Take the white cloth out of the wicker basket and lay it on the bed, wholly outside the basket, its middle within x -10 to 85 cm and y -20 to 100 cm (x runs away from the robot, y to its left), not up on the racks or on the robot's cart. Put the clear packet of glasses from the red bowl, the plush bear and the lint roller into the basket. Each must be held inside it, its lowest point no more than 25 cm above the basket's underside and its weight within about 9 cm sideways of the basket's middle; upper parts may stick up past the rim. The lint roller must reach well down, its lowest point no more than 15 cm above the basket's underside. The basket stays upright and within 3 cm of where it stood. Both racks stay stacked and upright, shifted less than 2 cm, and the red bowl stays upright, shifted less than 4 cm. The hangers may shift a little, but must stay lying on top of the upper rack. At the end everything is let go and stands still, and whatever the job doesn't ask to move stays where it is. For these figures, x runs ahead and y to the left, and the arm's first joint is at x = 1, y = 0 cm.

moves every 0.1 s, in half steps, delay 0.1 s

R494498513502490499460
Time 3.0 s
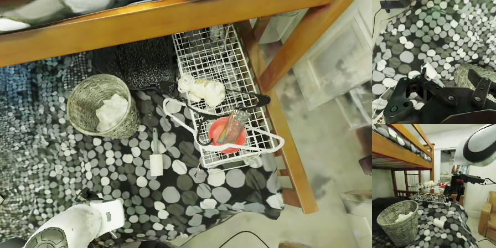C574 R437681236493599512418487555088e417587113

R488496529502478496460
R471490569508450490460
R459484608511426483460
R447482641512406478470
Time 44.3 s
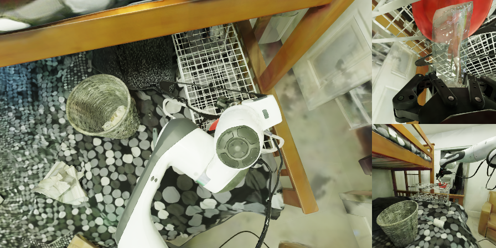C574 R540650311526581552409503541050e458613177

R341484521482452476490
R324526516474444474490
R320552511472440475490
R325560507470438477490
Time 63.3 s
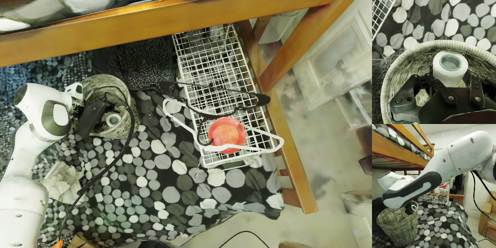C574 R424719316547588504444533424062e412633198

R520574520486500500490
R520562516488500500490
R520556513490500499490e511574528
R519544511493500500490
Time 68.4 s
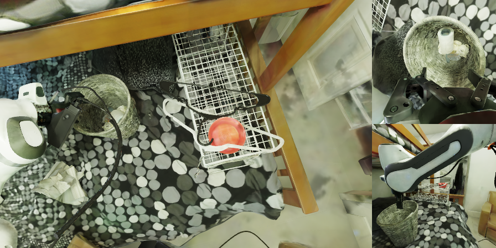C574 R403688315525590535444544429088e416606178

R495500503
R496498508
R496494508
R496494508
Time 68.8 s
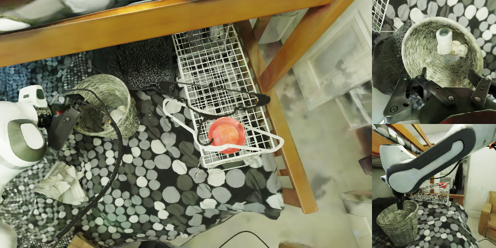C574 R403688314525590536444544430088e416606177

R497496507
R499496506
R500496507
R502498506
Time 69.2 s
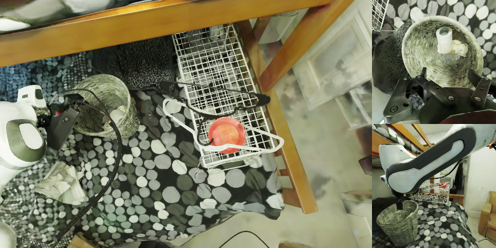C574 R402688314525590536444544430088e416605177

R502498506
R501500504
R502502503
R502502503
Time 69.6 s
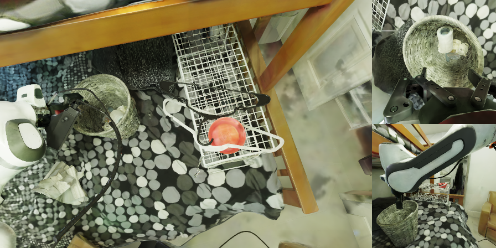C574 R402687315525590536444544430088e416606177

R501504502
R499504503
R499504503
R499504503
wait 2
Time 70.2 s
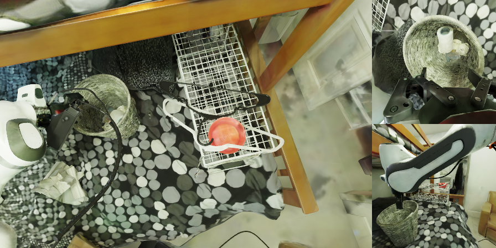C574 R402688315525590536444544430088e416606178

hold
hold
hold
hold
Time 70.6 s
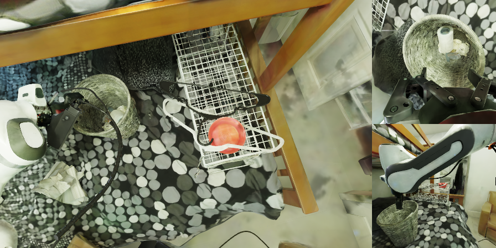C574 R402688315525590536444544430088e416606178

hold
hold
hold
hold
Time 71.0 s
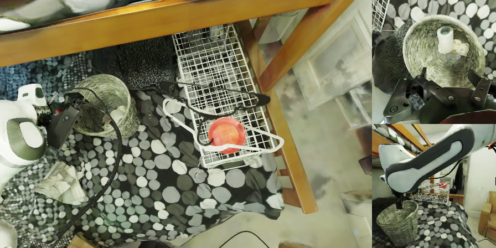C574 R403688315525590536444544430088e416606178

hold
hold
hold
hold
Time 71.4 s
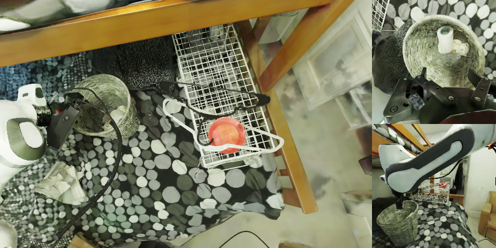C574 R403688315525590536444544430088e416606178

hold
hold
hold
hold
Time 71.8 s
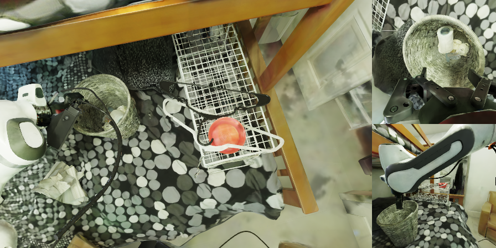C574 R403688315525590536444544430088e416606178

done
